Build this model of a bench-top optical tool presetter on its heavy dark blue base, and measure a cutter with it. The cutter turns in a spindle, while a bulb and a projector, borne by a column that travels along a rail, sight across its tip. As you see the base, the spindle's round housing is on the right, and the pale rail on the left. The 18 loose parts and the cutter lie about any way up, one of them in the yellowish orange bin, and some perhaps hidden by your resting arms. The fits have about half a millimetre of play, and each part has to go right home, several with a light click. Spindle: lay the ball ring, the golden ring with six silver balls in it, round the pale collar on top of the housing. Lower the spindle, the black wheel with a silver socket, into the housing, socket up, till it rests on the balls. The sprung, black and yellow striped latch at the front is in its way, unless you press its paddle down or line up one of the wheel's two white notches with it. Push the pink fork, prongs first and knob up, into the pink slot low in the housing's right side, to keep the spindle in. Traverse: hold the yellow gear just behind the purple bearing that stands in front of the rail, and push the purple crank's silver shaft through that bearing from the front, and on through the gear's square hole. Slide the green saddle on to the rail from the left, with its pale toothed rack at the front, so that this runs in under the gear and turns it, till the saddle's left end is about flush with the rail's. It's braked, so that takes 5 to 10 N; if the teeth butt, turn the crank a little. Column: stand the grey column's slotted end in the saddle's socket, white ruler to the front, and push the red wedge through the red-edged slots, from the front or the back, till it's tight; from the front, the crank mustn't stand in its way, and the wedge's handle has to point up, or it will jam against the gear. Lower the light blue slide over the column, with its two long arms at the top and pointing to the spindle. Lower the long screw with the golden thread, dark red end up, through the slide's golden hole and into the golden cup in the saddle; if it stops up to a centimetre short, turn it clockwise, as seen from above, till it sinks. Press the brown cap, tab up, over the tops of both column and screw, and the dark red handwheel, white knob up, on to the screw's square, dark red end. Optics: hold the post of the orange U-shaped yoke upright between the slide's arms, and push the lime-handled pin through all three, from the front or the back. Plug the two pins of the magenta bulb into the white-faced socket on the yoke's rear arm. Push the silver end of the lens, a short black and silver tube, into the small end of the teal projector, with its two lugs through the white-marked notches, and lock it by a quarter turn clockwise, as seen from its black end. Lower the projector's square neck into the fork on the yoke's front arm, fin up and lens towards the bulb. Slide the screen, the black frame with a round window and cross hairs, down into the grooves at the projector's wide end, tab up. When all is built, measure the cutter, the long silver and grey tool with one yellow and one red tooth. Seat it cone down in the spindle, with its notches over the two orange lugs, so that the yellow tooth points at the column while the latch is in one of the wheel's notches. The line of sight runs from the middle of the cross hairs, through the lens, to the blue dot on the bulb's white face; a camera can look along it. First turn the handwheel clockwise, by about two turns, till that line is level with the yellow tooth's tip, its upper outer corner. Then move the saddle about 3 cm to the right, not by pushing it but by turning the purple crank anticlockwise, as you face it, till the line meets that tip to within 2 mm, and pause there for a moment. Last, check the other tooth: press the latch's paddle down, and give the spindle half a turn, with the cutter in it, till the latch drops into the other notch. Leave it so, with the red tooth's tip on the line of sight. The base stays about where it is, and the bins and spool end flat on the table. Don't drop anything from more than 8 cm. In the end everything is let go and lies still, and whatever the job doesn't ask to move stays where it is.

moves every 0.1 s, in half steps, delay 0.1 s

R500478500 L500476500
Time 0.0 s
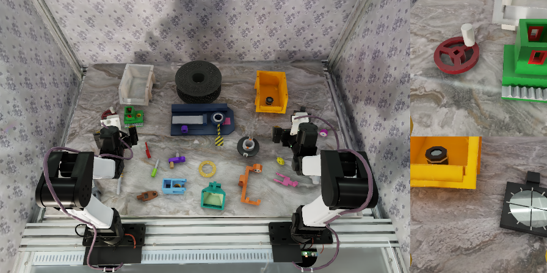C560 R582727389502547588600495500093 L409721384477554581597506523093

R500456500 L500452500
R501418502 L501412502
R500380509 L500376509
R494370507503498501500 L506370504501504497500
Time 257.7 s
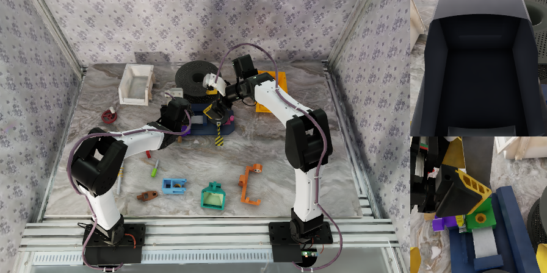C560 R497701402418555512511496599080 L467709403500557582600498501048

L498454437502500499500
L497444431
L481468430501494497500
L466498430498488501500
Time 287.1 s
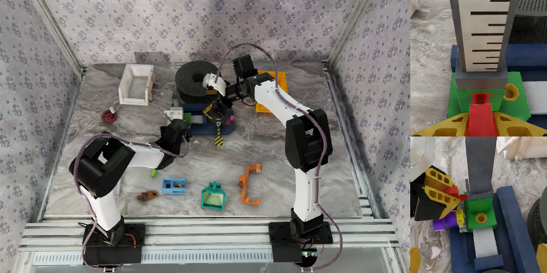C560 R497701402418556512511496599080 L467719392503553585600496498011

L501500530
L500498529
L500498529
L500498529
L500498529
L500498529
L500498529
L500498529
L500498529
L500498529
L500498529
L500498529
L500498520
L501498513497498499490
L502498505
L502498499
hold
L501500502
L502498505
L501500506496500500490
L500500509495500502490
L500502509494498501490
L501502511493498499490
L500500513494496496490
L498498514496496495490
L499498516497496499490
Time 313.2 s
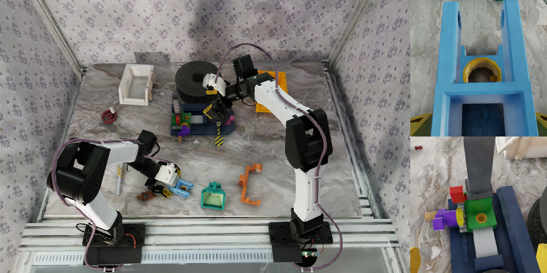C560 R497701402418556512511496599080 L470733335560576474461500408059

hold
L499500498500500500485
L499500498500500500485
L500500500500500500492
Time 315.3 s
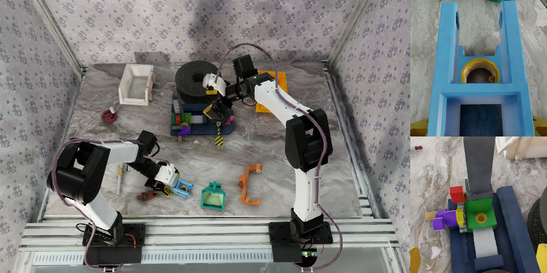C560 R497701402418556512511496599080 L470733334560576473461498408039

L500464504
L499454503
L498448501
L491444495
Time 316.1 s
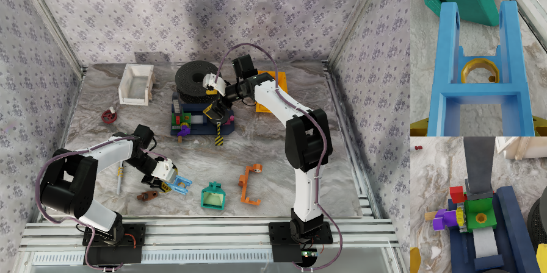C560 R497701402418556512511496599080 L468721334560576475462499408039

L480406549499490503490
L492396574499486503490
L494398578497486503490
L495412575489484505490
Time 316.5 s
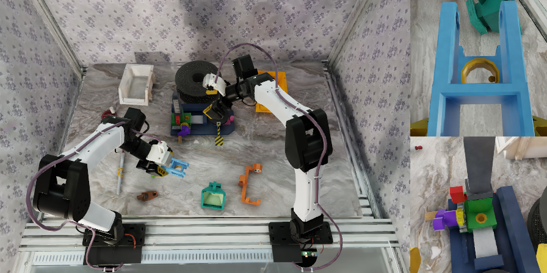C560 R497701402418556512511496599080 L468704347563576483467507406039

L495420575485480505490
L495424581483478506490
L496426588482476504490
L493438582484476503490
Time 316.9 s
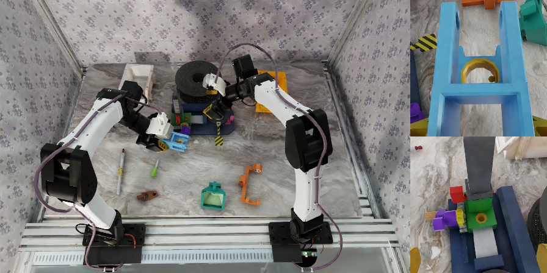C560 R497701402418556512511496599080 L469690364564576488475506403039

L491452572484478503490
L491460561484480503490
L493466567486480502490
L491472572486478502490
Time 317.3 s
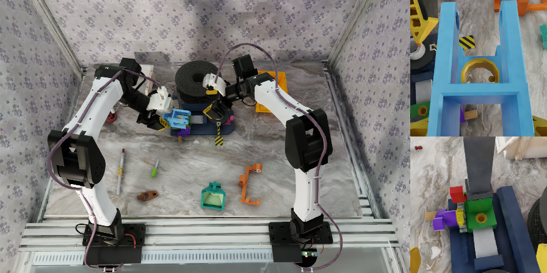C560 R497701402418556512511496599080 L469681379565576493484505401039

L489476573487478501490
L489482577487478501490
L487486578487478501490
L487492574487480501490
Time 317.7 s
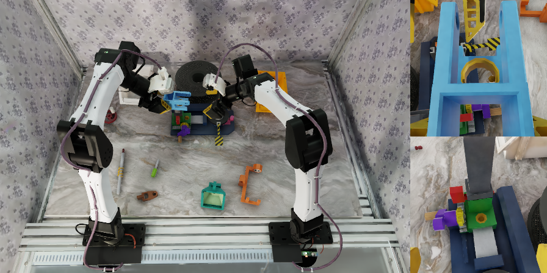C560 R497701402418556512511496599080 L469677391566575498492504400039

L487500548488484503490
L492510535488488503490
L496516530488490503490
L497518537492490501490
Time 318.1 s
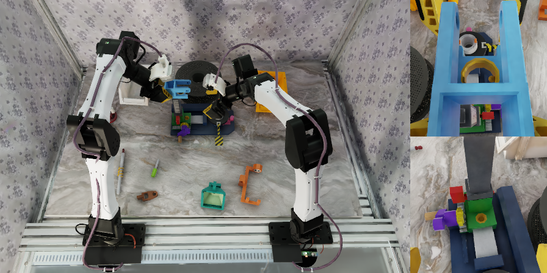C560 R497701402418556512511496599080 L469676399566575500497502400039

L497522532492492501490
L497524523493494503490
L498520521495496502490
L499520516495496502490
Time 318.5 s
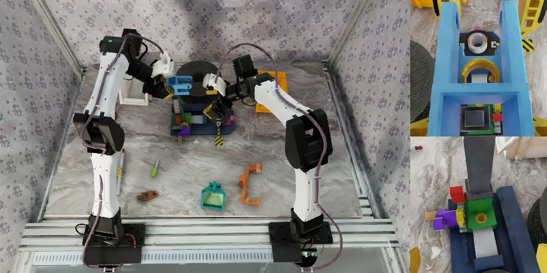C560 R497701402418556512511496599080 L470679403566575500499501400039

L499522516495496502490
L498522514495496502490
L497520512496496502490
L496522511
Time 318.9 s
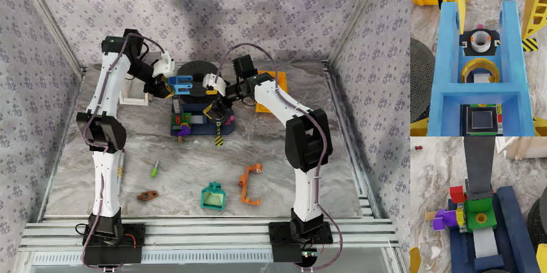C560 R497701402418556512511496599080 L470681405566575500500500400039

L495520509
L496516511
L496506511
L495502513
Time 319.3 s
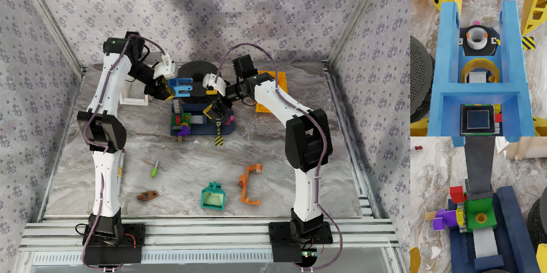C560 R497701402418556512511496599080 L470683404566575497500496400039

L495502513
L496502511
L498502510
L497502508
L497498503
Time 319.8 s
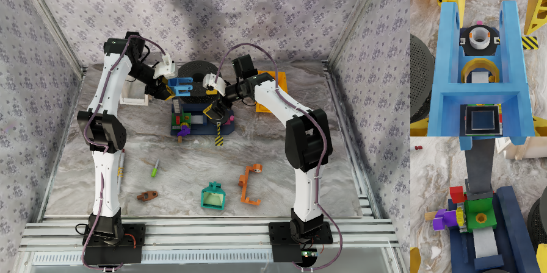C560 R497701402418556512511496599080 L470684405566575498501498400039

hold
hold
hold
hold
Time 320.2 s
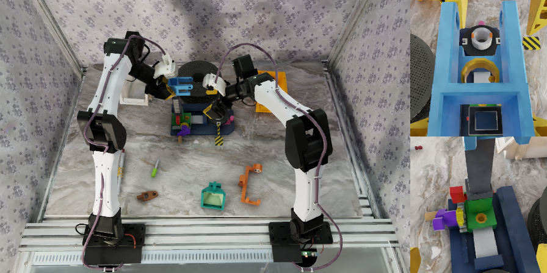C560 R497701402418556512511496599080 L470684405566575499501498400039

hold
L498504496
L500508496
L502508495
L501494497507500497490
L500486496512500497490
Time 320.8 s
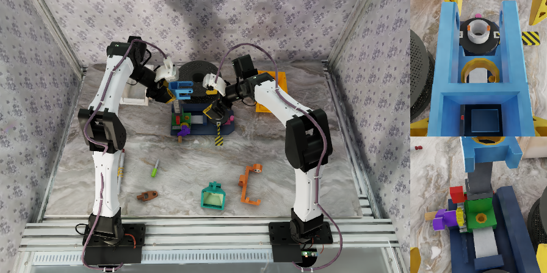C560 R497701402418556512511496599080 L470689405566575497501495400039

L501492497510502498490
L503490497507502497490
L502490499
L501490497
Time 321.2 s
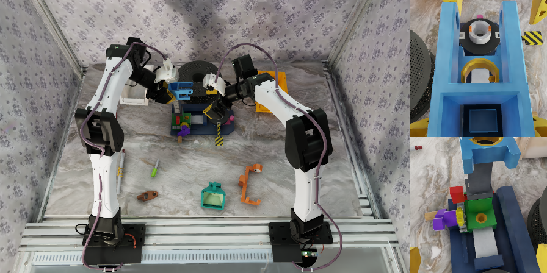C560 R497701402418556512511496599080 L470689405566575498501497400039

L501488497
L501488497
L501486497
L499488498
L501488497
L501488497
L501490497
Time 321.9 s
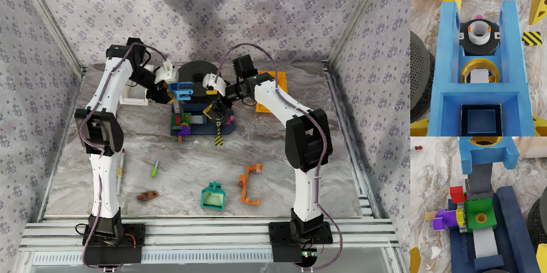C560 R497701402418556512511496599080 L470688404566575499501497400039

L499494498
hold
hold
hold
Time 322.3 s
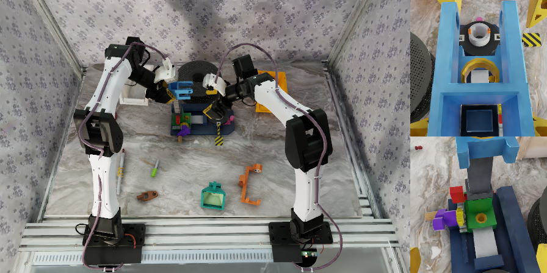C560 R497701402418556512511496599080 L470687404567575499501498400039

L501504502
L501506502501500502490
L499508503
L499508503501498502490
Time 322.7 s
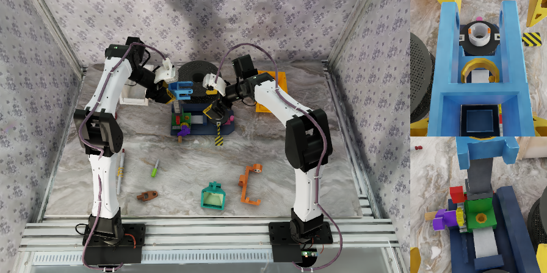C560 R497701402418556512511496599080 L470688404567575499500498400039

L497504503
hold
L497498503
hold
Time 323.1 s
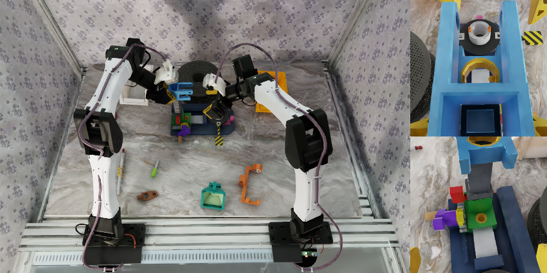C560 R497701402418556512511496599080 L470689404567575499500499400039

hold
hold
hold
hold
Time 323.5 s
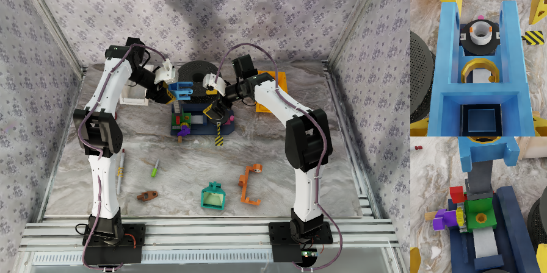C560 R497701402418556512511496599080 L470688404566575500500500400039

hold
L500504500
L500506500
L500510500
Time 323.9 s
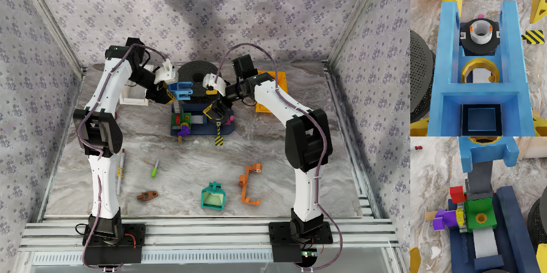C560 R497701402418556512511496599080 L469689404566575501501500400039

L500512500
L500516500
L500518500
L501518502
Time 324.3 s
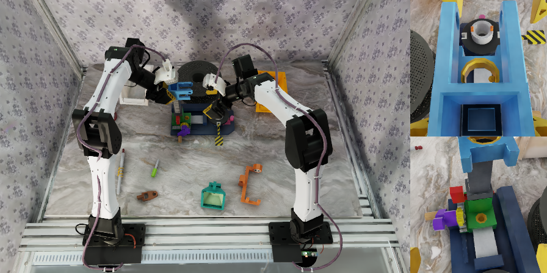C560 R497701402418556512511496599080 L469689404566575501501501400039

L501518502
L500518500
L498516501
L498516501
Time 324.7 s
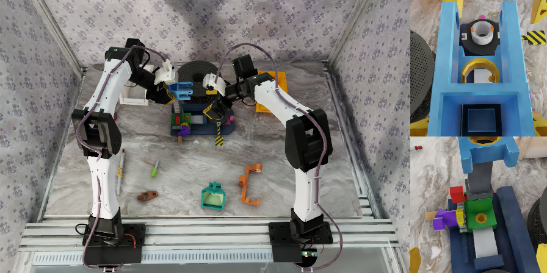C560 R497701402418556512511496599080 L470689404567575502501501400039

L498516501
L500516500
L498516501
L498514501
L498514501
L500514500
L499514503
L499512503
L499512503
L499512503
L499510503
L499510503
L499510503
L499508503
hold
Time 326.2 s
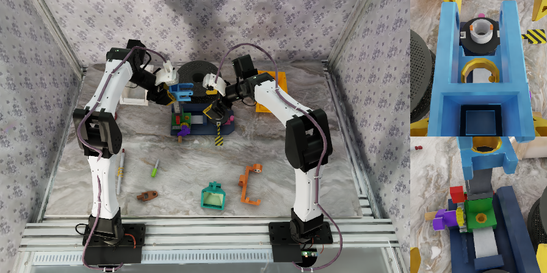C560 R497701402418556512511496599080 L470691405566575500501499400039

L500492500
L500490500
L500490500
L500490500
L500490500
L500500500502500499508
L500512500
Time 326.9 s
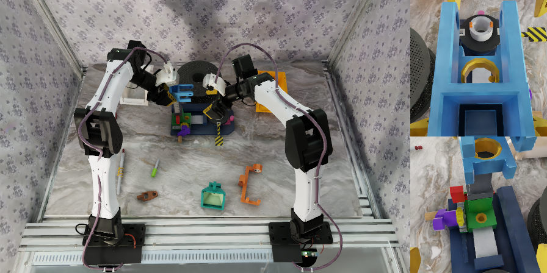C560 R497701402418556512511496599080 L470692405566575500501499400039

L500522500
L500526500
L501520502
L501518502
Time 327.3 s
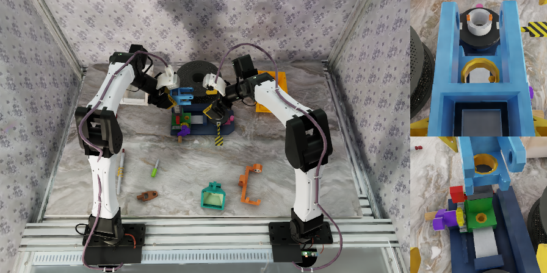C560 R497701402418556512511496599080 L470697404566575498501497400040

L501518502
L501516502
L501514502505500498500
L500514500505500498500
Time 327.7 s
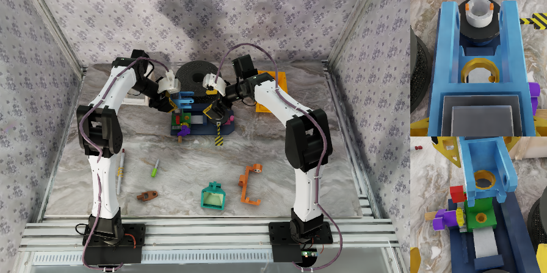C560 R497701402418556512511496599080 L470703405566575498501497400040

L500512500505498498500
L500514500
L501502502505498498500
L501496502505498498500
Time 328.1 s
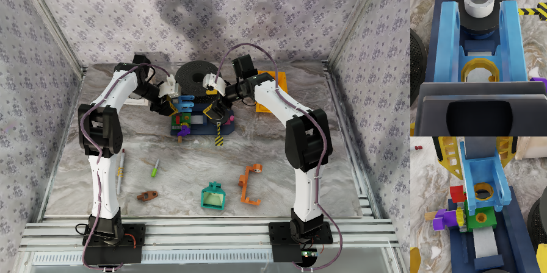C560 R497701402418556512511496599080 L470708404566575498500497400040

L501496502505498498500
L500500500
L500494500
L500494500
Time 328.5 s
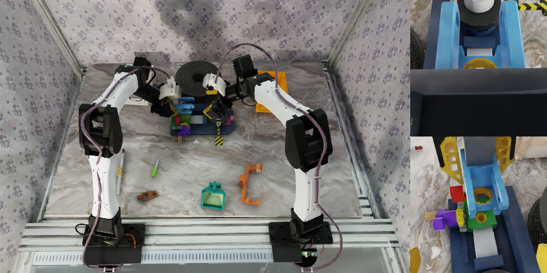C560 R497701402418556512511496599080 L470710404566575498500497400040

L500496500
L500500500
L500504500
L498504501
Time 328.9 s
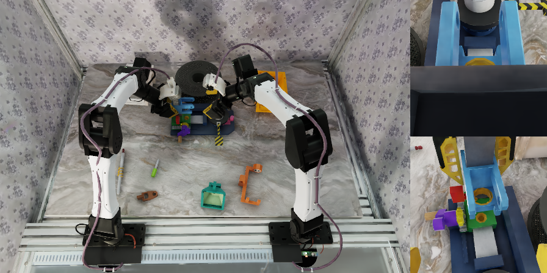C560 R497701402418556512511496599080 L470710404566575499501498400040

L498504501
hold
hold
hold
hold
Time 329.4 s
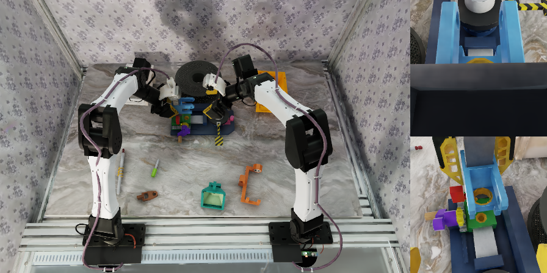C560 R497701402418556512511496599080 L470710404566575499501499400040

hold
hold
hold
hold
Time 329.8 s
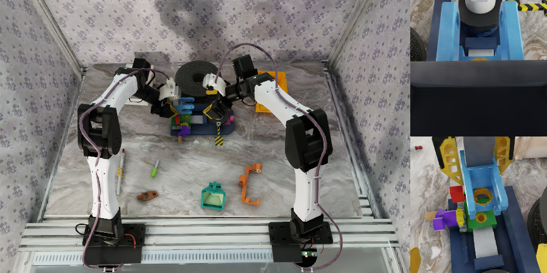C560 R497701402418556512511496599080 L470710404567574500501499400040

L497504503500500500500
L495506504501502497500
L496506502
L496506502498504496500
L496506502499500498500
L496506500497498499500
L494508501
L493508499498502501500
L492508501
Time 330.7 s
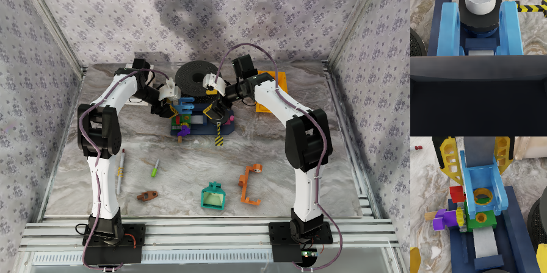C560 R497701402418556512511496599080 L470710404568574500501499400040

L492508501500504504500
L493506503500500504500
L493506503502498504500
L495506502501500502500
L495506502498502501500
L494506501
L495506502
